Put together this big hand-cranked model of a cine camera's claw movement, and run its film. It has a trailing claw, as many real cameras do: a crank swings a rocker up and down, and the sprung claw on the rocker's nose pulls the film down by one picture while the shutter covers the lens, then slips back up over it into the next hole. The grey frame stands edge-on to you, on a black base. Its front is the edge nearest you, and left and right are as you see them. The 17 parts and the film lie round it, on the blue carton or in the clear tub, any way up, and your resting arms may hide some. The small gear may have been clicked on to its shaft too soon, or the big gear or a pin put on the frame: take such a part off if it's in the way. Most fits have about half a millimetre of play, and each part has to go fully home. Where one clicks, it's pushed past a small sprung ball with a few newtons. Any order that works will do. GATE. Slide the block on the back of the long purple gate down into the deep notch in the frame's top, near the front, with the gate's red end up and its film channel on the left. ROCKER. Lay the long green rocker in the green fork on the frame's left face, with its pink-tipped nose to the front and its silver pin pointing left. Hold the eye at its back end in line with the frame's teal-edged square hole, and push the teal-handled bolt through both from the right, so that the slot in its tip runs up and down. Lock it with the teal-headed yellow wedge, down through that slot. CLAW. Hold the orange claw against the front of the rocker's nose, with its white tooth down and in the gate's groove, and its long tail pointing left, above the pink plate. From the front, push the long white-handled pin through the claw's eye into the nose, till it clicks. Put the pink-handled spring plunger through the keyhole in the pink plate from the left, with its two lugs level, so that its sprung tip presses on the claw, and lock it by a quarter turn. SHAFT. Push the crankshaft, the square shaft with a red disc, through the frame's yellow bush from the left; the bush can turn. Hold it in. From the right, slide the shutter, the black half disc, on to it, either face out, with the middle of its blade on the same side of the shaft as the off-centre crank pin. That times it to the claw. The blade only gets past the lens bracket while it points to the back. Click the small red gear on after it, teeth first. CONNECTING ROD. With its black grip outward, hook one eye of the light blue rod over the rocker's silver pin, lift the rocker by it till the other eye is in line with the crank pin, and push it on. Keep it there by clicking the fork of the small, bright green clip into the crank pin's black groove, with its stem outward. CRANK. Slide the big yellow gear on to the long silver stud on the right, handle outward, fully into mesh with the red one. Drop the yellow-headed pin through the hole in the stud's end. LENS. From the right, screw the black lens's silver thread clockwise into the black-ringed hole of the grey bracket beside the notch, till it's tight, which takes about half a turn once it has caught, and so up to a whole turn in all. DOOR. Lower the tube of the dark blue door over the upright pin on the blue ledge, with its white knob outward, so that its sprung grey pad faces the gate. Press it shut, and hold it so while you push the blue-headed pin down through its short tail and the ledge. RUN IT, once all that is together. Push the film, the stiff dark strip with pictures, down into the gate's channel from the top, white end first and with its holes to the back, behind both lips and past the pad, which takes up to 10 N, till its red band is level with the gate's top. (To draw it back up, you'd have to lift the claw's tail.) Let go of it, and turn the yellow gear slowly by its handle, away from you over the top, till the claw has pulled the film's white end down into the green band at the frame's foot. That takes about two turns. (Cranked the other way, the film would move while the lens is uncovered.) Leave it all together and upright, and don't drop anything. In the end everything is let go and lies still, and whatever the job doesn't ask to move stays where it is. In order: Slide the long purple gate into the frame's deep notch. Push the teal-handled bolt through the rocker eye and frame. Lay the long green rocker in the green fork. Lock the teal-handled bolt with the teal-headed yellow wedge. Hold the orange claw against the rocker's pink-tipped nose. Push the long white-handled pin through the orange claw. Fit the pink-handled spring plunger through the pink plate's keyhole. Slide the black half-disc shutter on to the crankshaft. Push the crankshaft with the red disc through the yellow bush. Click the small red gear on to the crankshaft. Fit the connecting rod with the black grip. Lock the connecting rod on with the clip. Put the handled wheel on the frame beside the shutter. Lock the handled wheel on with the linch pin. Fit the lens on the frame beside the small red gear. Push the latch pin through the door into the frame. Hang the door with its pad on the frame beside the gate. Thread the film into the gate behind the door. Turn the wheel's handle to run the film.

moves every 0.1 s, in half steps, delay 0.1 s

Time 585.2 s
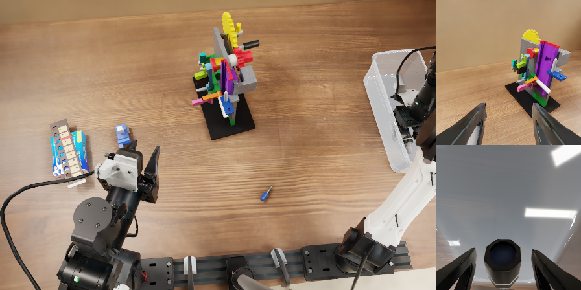C569 R620720338503596473599500510053 L464660312526514595596499474044

hold
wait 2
R500500500502500500460
R500500500502500500460
R500498500500500500468
